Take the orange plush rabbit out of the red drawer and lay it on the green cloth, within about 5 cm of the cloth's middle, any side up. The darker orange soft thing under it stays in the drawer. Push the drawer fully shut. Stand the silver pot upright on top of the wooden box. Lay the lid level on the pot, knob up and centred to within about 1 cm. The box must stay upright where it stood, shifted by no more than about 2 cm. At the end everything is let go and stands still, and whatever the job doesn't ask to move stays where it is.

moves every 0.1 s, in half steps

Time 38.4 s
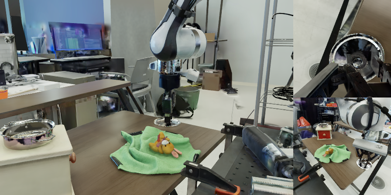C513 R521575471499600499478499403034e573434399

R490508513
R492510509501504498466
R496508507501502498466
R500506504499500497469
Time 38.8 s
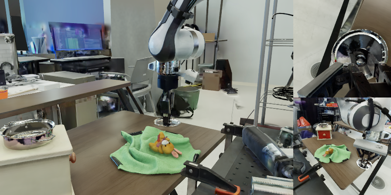C513 R520576473499600500476500403020e572435399

R503504502499500497477
R505504498499500497483
R506504497499500497483
R506504497499500497483
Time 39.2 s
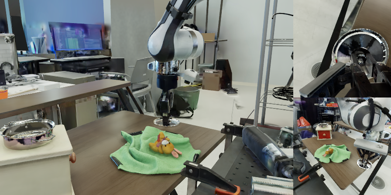C513 R519576473499600501476501403017e572435399

R506504497
R506504497
R506504497
R505504496
R505486496
R505470496
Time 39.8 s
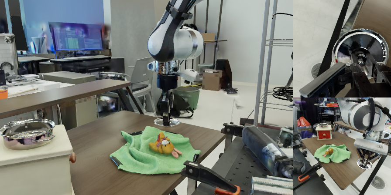C513 R520576473500600500476500403017e571435399

R502442492
R497412489
R486400480
R478396469
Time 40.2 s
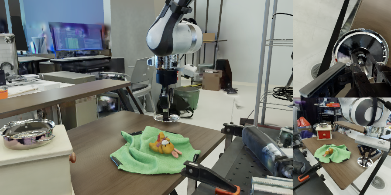C513 R519570473501600499476500403017e572432397

R484416468
R493440471
R503458479
R508468486
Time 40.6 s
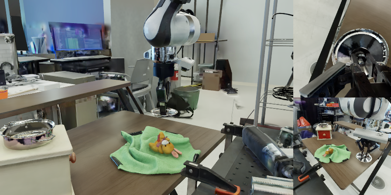C513 R517565470501600499476499403017e572428395

R508470491
R504470493
R500474496
R499484497
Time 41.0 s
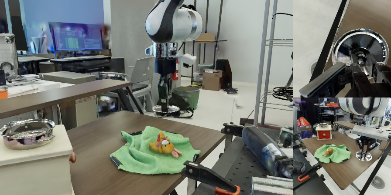C513 R518561469501600500476500403017e573425393

R497496498
R496504500
R494508503
R493508505
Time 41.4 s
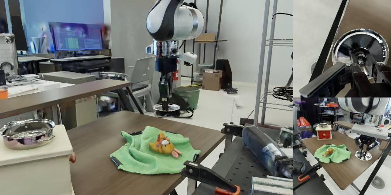C513 R518561468501600500476500403017e574424393

R493506505
R494506506
R495508504
R497508505
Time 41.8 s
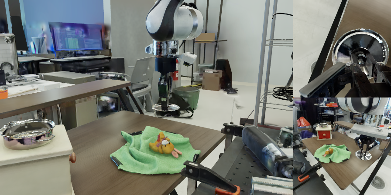C513 R518561469501600500476500403017e574424393

R497506505
R497504505
R497502505
R497500505
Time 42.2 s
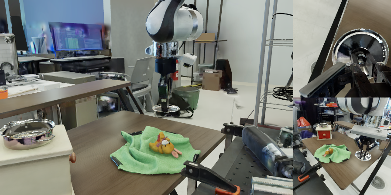C513 R518562469501600500476500403017e573425393

R497500505
R498500503
hold
hold
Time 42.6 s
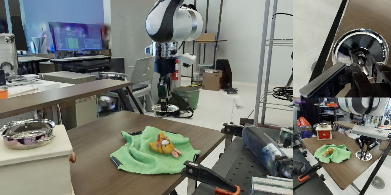C513 R517562469500600501476501403017e573425393

hold
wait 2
R484488475
R469478453
R471478454
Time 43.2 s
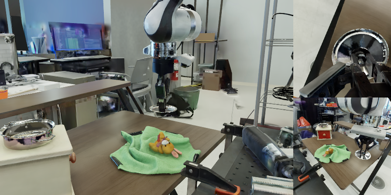C513 R514561467500600500476500403017e573425393

R466468439
R465462427
R463456415
R478460425
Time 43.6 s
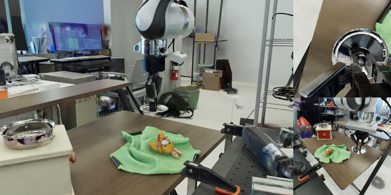C513 R506559460499600501476500403017e570423389

R480458422
R481456420
R476454413
R485460425
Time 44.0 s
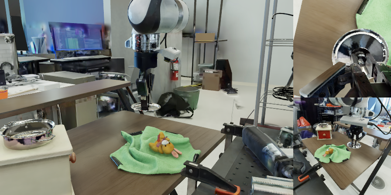C513 R499555451499600501476500403017e569419384

R483458421
R481458420
R475456414
R484462427
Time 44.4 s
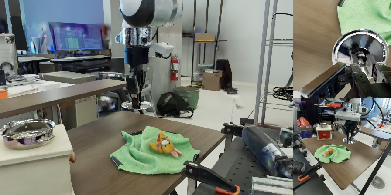C513 R493551441499600501476500403017e568417380

R483460424
R482460423
R477456415
R485462429
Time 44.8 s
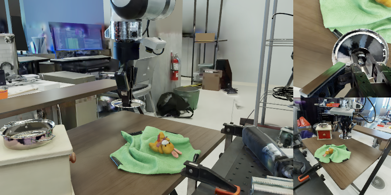C513 R486547432499600501476500403017e567414375

R484462427
R483462424
R477460418
R487466430
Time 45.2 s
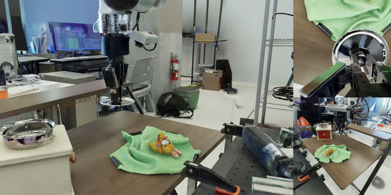C513 R479543422499600500476500403017e566413371

R483466428
R480468426
R472466420
R480470434
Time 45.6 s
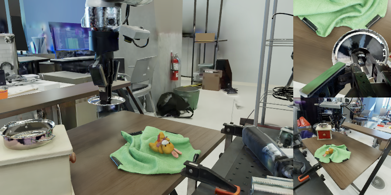C513 R474540412499600500476500403017e565411367

R475470431
R472472431
R465472425
R473476439
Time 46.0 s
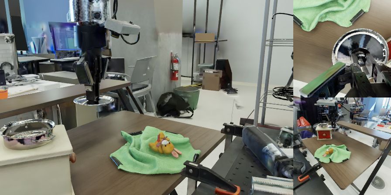C513 R467537403499600500476500403017e564411364

R470478435
R467482433
R459482426
R467488440
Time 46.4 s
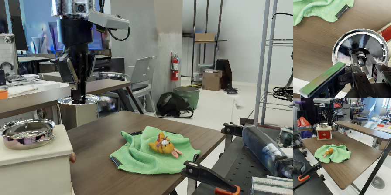C513 R461534393499600500476500403017e562411361

R464492438
R460498436
R454500428
R460500441
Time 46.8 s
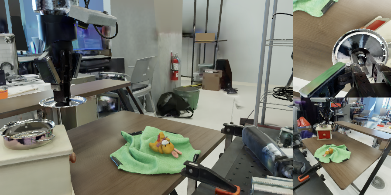C513 R455533383499600500476500403017e559413358

R458502437
R458502437
R456502436
R464502445
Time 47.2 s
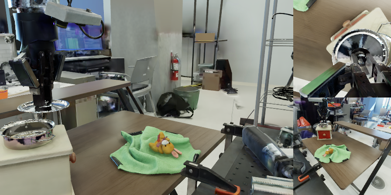C513 R448533374499600500476500403017e556415355

R469512453
R477518464
R480522470
R486518476
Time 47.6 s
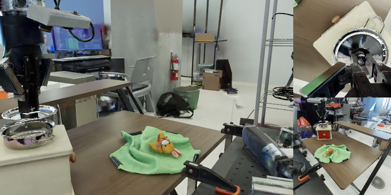C513 R444535369499600500476500403017e553418354

R493520484
R497518489
R501520494
R501520494
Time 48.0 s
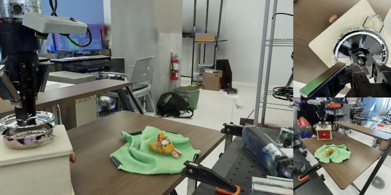C513 R443538368500600500476500403017e551420354

R501520494
R501520494
R498516495
R498510495
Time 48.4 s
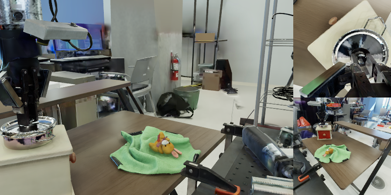C513 R444540367501600500476500403017e550421354

R496504495
R496502495
R496502495
R496502495
R496502495
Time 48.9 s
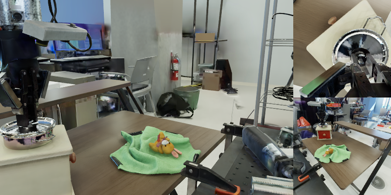C513 R444541367501600500476500403017e550421354

hold
hold
hold
hold
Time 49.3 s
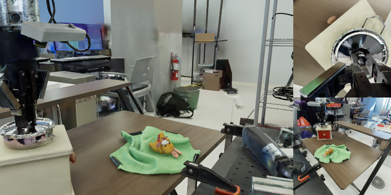C513 R443541367501600501476501403017e550422353

hold
hold
hold
hold
R501500498500500500528
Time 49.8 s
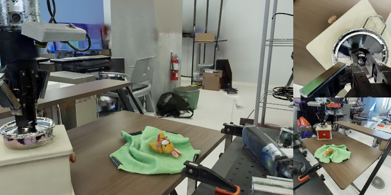C513 R443541367501600501476501403017e550422353

R501500498500500500528
R501500498500500500528
R501500498500500500520
R503500499500500500512
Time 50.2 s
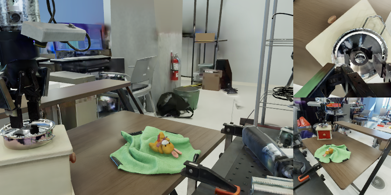C513 R443541367501600501476501403043e550422353

hold
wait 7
R503472499
R503446499
R511406497
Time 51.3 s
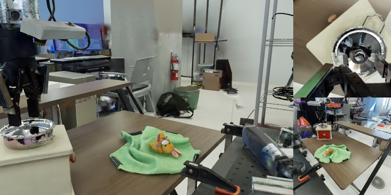C513 R443538367499600501476501403045e551420353

R521374496
R533372491
R539382488
R538422485496500495500
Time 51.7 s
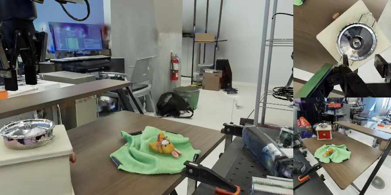C513 R443522368498600503476502403045e556414352

R534460485494500494500
R529486485494500494500
R524498486494500494500
R521498487494500494500
